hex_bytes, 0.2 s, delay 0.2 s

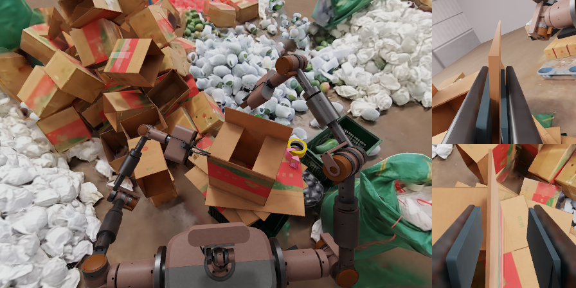R 111 749 716, -51 83 22, 40 0 92, 26. L -42 829 520, 91 -1 -41, -36 47 -81, 3. Camera 1940, -1 83 57, 100 1 0

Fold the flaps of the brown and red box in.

7CA84C8357E481D808AA8800800800800800800FFF
